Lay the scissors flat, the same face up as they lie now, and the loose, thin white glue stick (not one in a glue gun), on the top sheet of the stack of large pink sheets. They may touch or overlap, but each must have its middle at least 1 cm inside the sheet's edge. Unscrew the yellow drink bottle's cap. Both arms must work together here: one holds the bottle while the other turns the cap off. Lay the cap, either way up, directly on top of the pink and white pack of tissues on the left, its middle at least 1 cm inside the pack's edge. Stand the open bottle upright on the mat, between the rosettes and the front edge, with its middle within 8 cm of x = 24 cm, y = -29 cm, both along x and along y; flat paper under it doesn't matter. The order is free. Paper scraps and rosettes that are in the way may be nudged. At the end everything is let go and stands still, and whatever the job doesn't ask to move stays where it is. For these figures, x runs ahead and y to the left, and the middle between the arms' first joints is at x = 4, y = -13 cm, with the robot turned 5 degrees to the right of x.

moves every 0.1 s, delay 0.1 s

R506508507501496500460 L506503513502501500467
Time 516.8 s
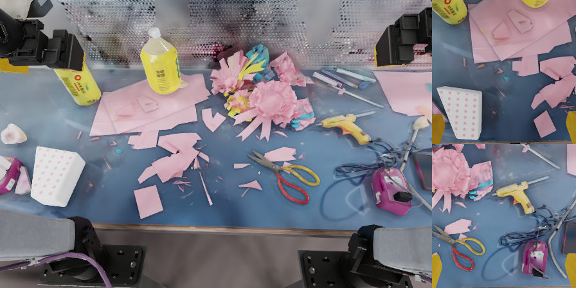C554 R584564338502587549600500495093 L425567341504590544600497497093

R512515514502493499460 L513505527503501500467
R512515514502492499460 L512506527503501500481
R514518520504489499470 L512507530503500499500
R516520526506485499480 L510506530504498499500
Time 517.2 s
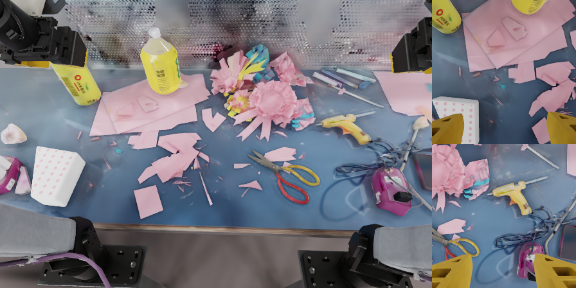C554 R588568340502588548600499499037 L428568347506589546600497494061

R520526530506483499495 L513506533505499500500
R521527533507481499500 L515507536505499500500
R520526534508480499500 L514507537505499500500
R520524534509479499500 L514506537505499500500
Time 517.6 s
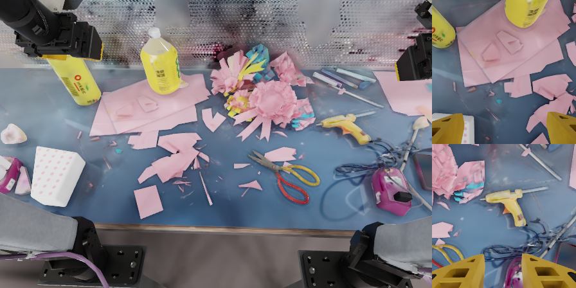C554 R595577347496587549599498511025 L433571356507587549600497491061

R520524534509479498500 L514505538506499500500
R520525533509479499500 L514502538507499499500
R519526532509479499500 L514499539508499499500
R519526531509480499500 L514497540509499499500
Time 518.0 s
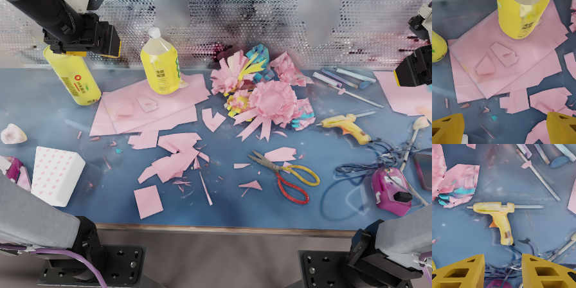C554 R603588357488584552596496529025 L438576367508586550599496489061

R519526531509480499500 L515495541509499500500
R519525531509480499500 L516495541509499500500
R521522532509480499500 L516495541509499500500
R522518533511480498500 L516496541509499499500
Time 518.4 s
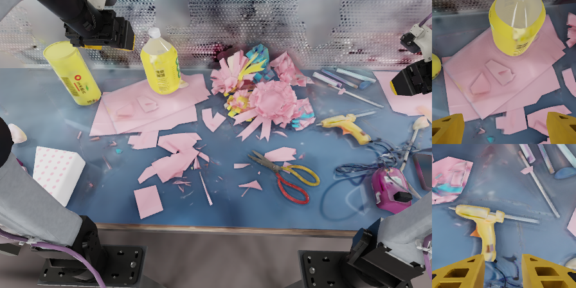C554 R610600365479583551590496544025 L442578378509584554599497487061

R522515533512480498500 L515496540509499499500
R521517532511480499500 L516496541509499499500
R521519531510480499500 L516496541509499499500
R521520530509481500500 L517496541509499499500
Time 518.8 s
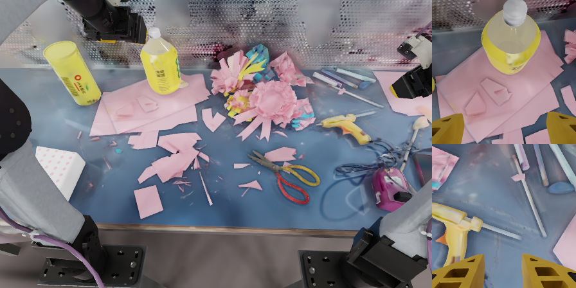C554 R617607374473581552582490557025 L446580387510582557599498486061

R518519526508482500500 L515495537508499499500
R514516521507484502500 L513495532508499499500
R509514514505486503500 L511494527507499499500
R504512509503488504500 L509493523506499499500
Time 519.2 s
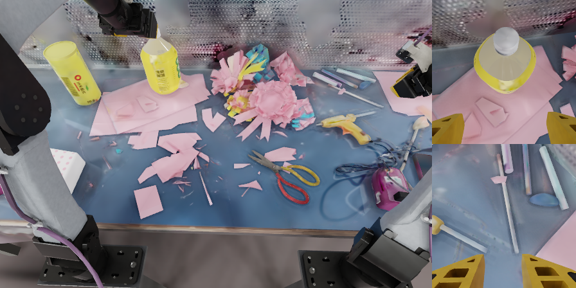C554 R625614384469578554572482567025 L450581396511579560599498485061

R502510505502490505500 L509493521506499499500
R500509503501491505500 L508494518505499499500
R497506500500494506500 L506495513504499500500
R497505498500495506500 L505494511504498500500
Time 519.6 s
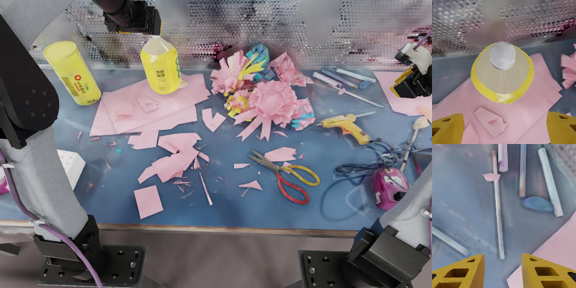C554 R628618387466577553565479573025 L452582400511578562599498484061

R496505498500495507500 L504494509504498500500
R498506500500495506500 L504493509504498499500
R499508500500496506500 L503494508503499499500
R498509499499496507500 L503494508503499499500
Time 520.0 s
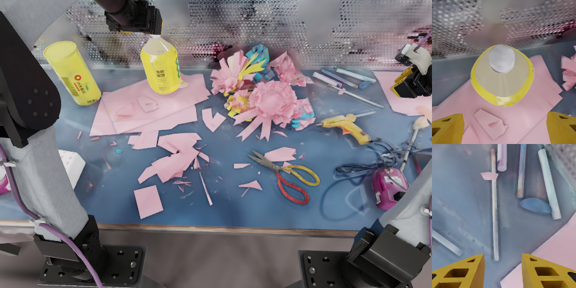C554 R630619389464577553562477575025 L452581401511577563599499484061

R497506498499497507500 L503495507
R496504497499497507500 L502497504
R494502494498498507500 L501499502
R494502494499499507500
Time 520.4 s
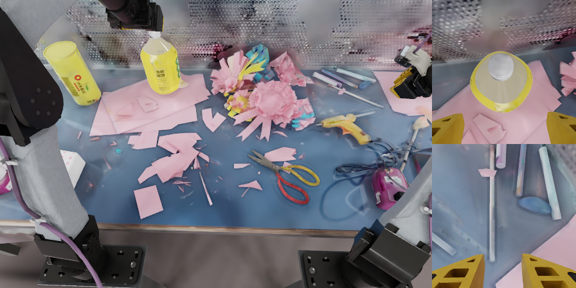C554 R630620390463577552560477576025 L453580402511576564599498485061

R494502495499499507500
R494503495499499507500
R495503495498499506500
R496502497499499505500
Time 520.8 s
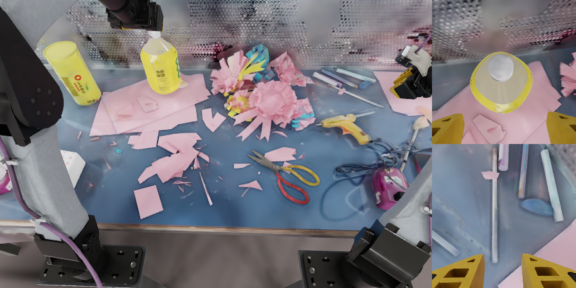C554 R630621389460576552561480577025 L453580403511576565599498485061

R497500498
R498498500
hold
hold
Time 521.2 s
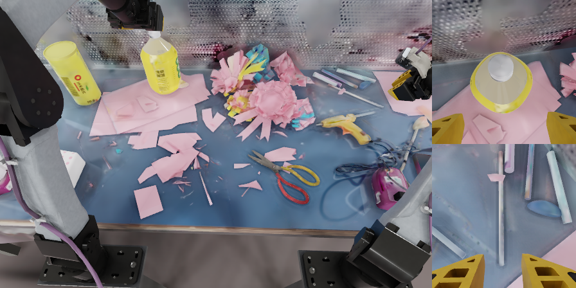C554 R629621388457575551561482577025 L453580403511576565599498485061

hold
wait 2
R495510507498500500500 L500505508
R490521513497500501500 L501510515501499500500
R484533520495500503500 L501514520
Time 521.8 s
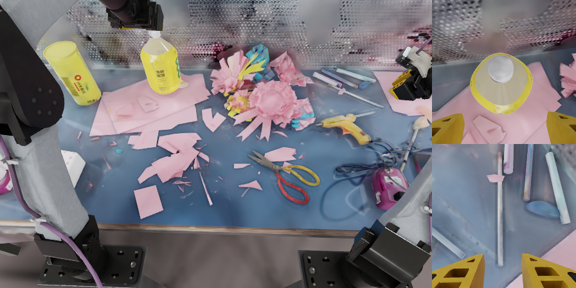C554 R629622389457574551561482577025 L453581404511575565599498485061

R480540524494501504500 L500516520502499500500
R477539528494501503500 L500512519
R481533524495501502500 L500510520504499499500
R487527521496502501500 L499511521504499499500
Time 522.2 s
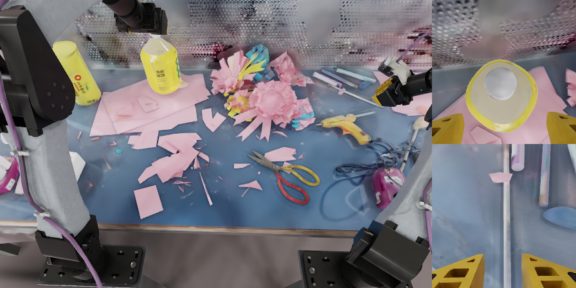C554 R622635395451575545560491579025 L454587410511575565599498485061

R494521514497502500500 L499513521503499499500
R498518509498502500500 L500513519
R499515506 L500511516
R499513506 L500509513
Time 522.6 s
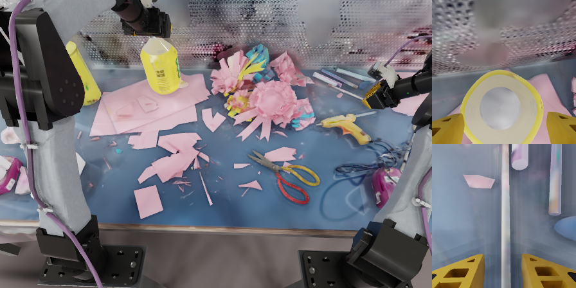C554 R621640397450575544561494579025 L455591415511574566599498485061

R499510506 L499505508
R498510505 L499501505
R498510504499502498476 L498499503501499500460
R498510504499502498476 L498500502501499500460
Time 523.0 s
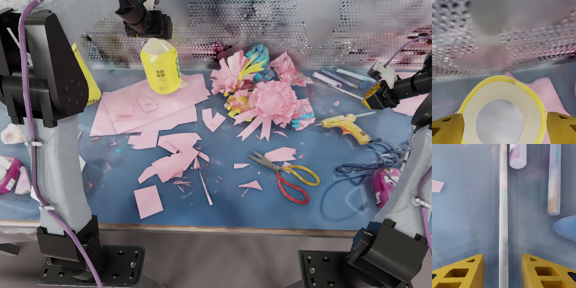C554 R621640397451575544561493579016 L455593417511574567599498485052

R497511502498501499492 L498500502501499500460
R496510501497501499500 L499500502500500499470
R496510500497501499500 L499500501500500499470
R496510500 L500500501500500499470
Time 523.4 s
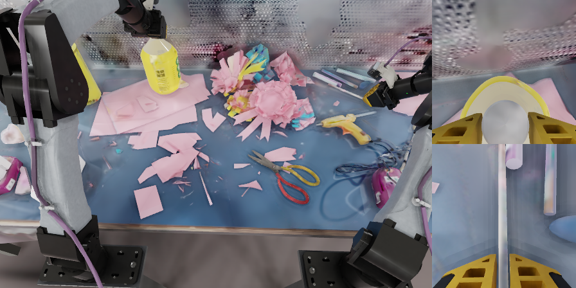C554 R622640398451574545562493578006 L454593417510574567599499486031

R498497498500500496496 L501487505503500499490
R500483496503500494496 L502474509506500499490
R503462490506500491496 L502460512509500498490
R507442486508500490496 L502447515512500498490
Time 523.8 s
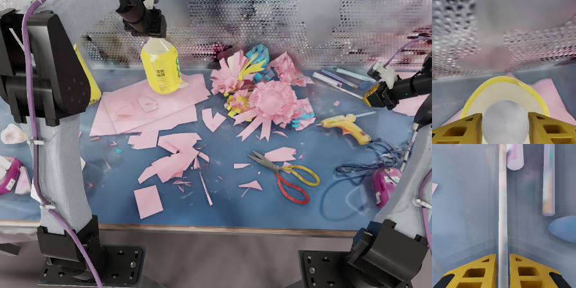C554 R621640397452574547562491578006 L454593418510575566599499487031

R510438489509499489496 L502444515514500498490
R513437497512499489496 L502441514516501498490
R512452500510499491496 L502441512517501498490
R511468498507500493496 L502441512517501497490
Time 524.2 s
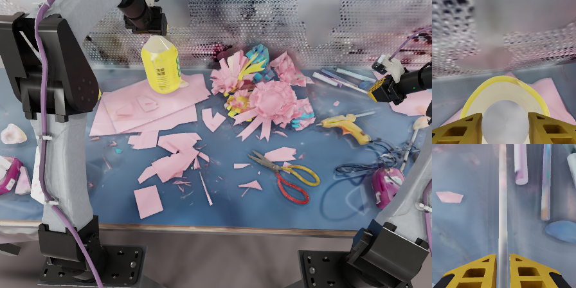C554 R620630395455575549562486578006 L454593419509577564599499487031

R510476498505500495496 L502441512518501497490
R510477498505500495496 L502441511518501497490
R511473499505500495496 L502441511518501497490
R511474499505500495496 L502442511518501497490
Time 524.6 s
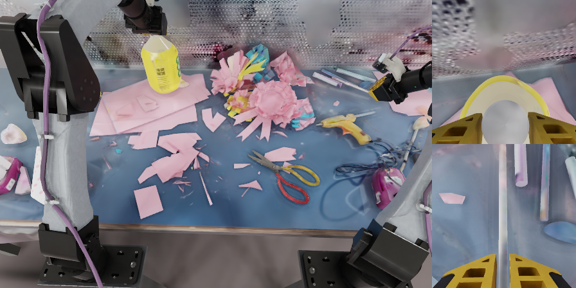C554 R620629394456575549561485578006 L455593419509577563599499487031

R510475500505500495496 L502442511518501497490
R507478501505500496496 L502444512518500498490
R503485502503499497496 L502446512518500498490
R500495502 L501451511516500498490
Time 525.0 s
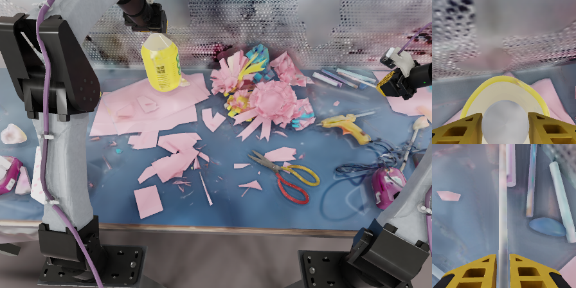C554 R623623394459574553561479577006 L455590420510576564599499486031

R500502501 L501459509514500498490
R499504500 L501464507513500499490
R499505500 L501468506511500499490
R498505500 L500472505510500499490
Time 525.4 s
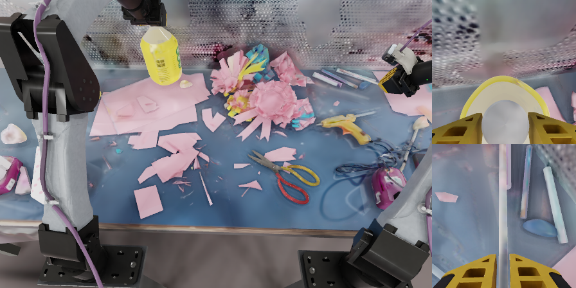C554 R623621394460574554560477577006 L455586421510572568599499486031

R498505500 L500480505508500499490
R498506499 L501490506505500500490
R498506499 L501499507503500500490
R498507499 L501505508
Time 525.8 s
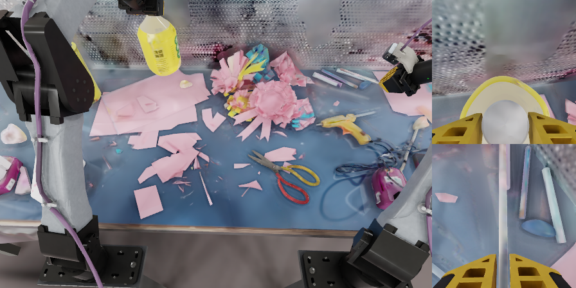C554 R623621394460574554560477577006 L455578420511568573599499486031

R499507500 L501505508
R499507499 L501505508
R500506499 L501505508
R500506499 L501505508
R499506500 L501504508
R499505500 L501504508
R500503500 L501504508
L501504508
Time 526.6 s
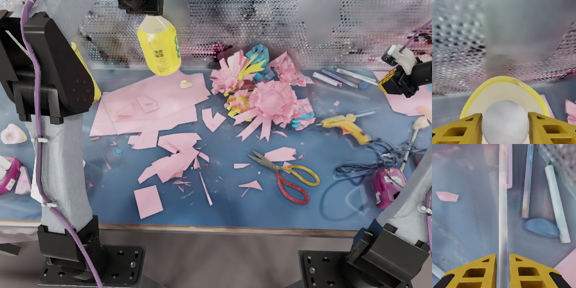C554 R623622394460575553560478577006 L455578420511568573599499486031

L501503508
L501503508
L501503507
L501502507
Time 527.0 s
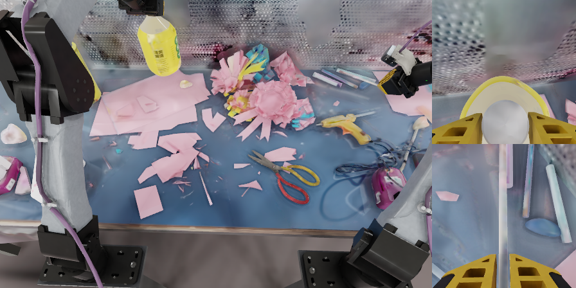C554 R623622394459575553560478577006 L455579421511568572599499486031

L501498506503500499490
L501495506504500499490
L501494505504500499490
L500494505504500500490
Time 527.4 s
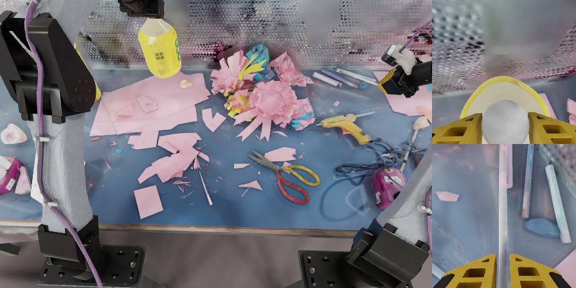C554 R623622394459575553560478577006 L455580421511569572599499486031

L500494506504500500490
R489494494500501501496 L498495493504499499490
R478487489499503501496 L496496480503497499490
R469480483499504502496 L493493465503496499490
R465461486502505499496 L491474453505495499490
R465447492506505497496 L489452452511493498490
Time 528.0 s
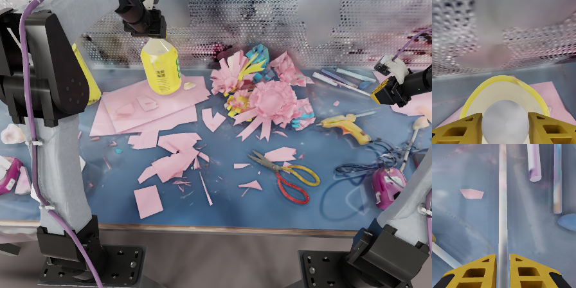C554 R615626387456577547563489577006 L454592414510574567599498487031

R465448492507506497496 L488455451510492498490
R465456490505506498496 L489460455510492498490
R465464488504507499496 L490465458510492498490
R463469489503507500496 L491469459509492499490
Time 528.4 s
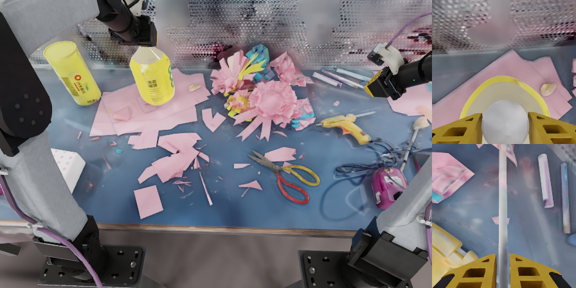C554 R603615383458576549566488575006 L450589397506574567600498493031

R461471490503507500496 L492472458509492499490
R460471492504507499496 L492473457508492499490
R459474494504507499496 L491476457508491499490
R458477495504507499496 L490478457507491499490
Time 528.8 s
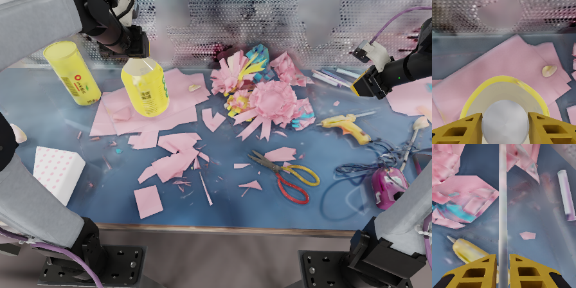C554 R590610378459577549568491572006 L448587383503574568600498498031

R459479496505508499496 L489482456506491499490
R459482497505508500496 L488485456505491500490
R460483498505508500496 L488489454504491500490
R461483500505508500496 L488493453502490501490
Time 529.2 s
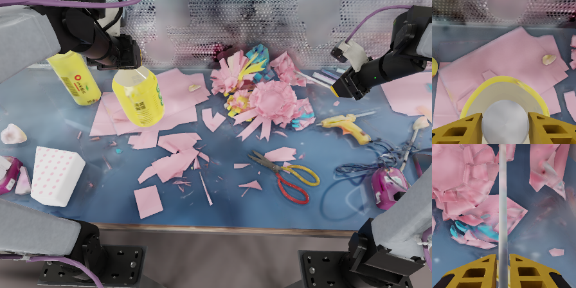C554 R575609375460578548571493571006 L446584370500571570600497503031

R460483500506508500496 L487496451501490501490
R460483500506509500496 L486499451500490501490
R460483499506509500496 L484501451499490501490
R460483501507509500496 L484503451498489502490
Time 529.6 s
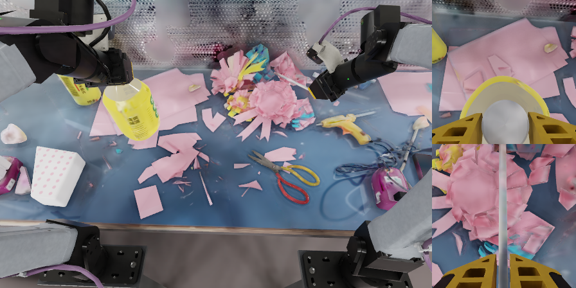C554 R560609373461579547573496569006 L444583355498570571600496507031

R461483501507510501496 L483505452498489502490
R462483501507510501496 L483507452498489502490
R462482501507510502496 L484512461497490502490
R462481501507510502496 L485517469497491503490
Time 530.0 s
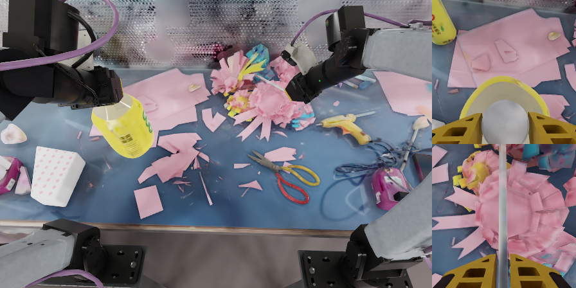C554 R547609372462580546575497566006 L442583343496570571599494511031

R461481501508510502496 L486521478496491504490
R461482502508510502496 L488524486497492504490
R461482504508510503496 L490523492498493504490
R461483506508510503496 L490523496499494504490
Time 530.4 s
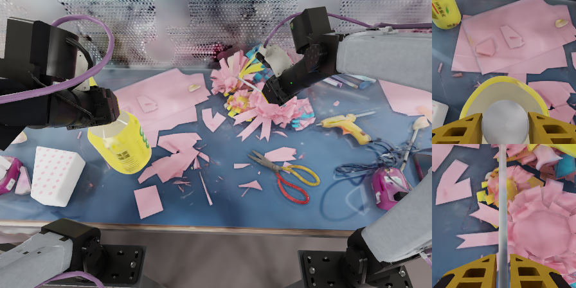C554 R532609369464581546577498564006 L441589336494572569599495514031

R460485510508510504496 L491517498499494504490
R458486515508510504496 L491511500500494504490
R458488518508510504496 L491506501501494504490
R458490520508509504496 L491506500501495504490
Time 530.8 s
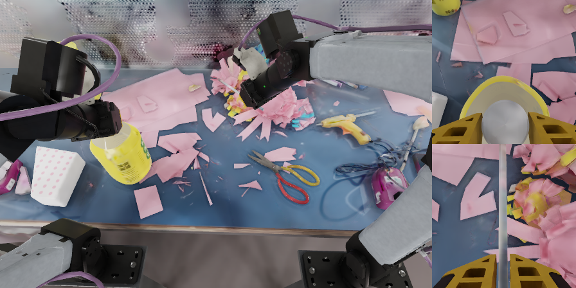C554 R518610367465581547579499561006 L440595334493574567599496515031

R457491521508509504496 L491505500500495504490
R457492523508508504496 L491506499499495504490
R456493524508508504496 L491505500499495504536
R457494524508507505496 L491505500499495504536
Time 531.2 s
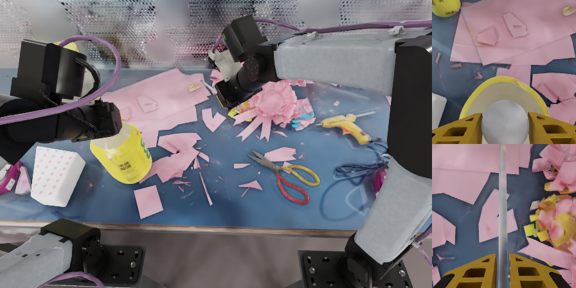C554 R505612370467582547581499559006 L440594334493573568599495515033

R457495524508507505496 L491506499499495504530
R457495524508507505496 L491527486486496506500
R456496524508507505496 L493541479479498506500
R456496523508507504496 L495541477479500506500
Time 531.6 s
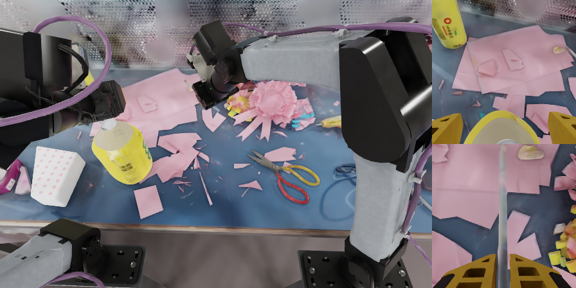C554 R491616374467581548582499557006 L439585340491559580598490519064

R456497522507506504496 L496539476474501504500
R457499521506506504496 L495535475471501503500
R459501518505506503496 L496530476469501501500
R463508517504506502496 L498519477470502498500
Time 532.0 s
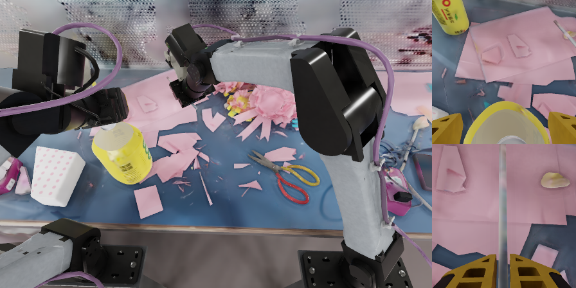C554 R476619379466579551583500556006 L439591340488569571598496521064

R465513517503506501496 L499515476470502496500
R467516516503506501496 L499514473470503496500
R476523516503505501496 L501516471466504495500
R484528515503505501496 L501517468462504494500
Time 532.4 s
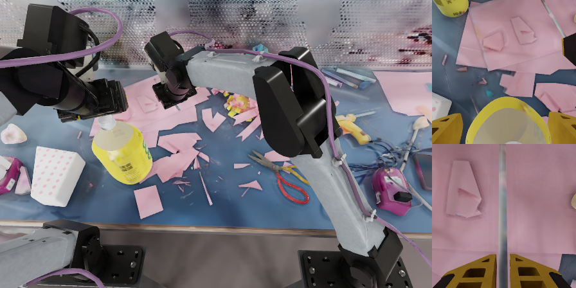C554 R463627384466579551584501554006 L438591342490582557597496523064

R491529514504504501496 L502516467459505494500
R492526515505504502496 L503515464457505493500
R492513515507504503496 L503514460457505493500
R494508512506504503495 L504511457456505492500
